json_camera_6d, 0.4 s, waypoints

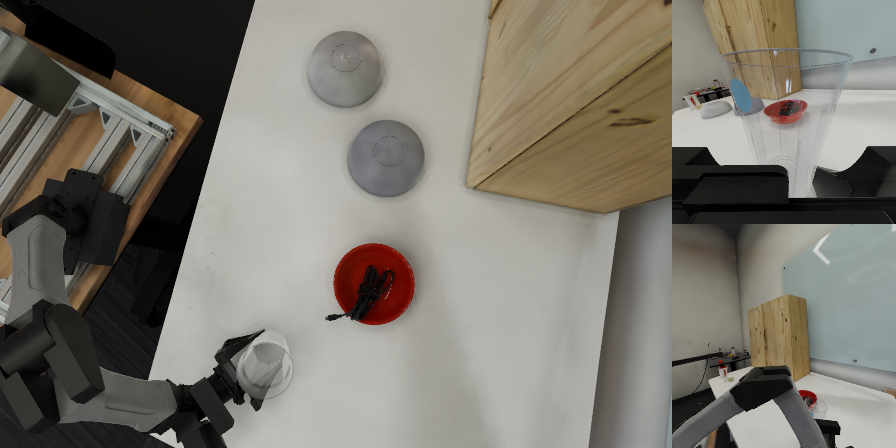R -131 247 851, 83 -54 13, 55 84 4, 70. Camera 916, 0 -14 -99
{"arm": {"position": [-0.131, 0.247, 0.851], "rotation": [0.131, -0.041, -0.990, 0.545, 0.837, 0.037], "gripper": 0.070}}

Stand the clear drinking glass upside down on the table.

{"arm": {"position": [-0.151, 0.212, 0.813], "rotation": [0.484, 0.524, -0.701, 0.285, 0.663, 0.692], "gripper": 0.066}}
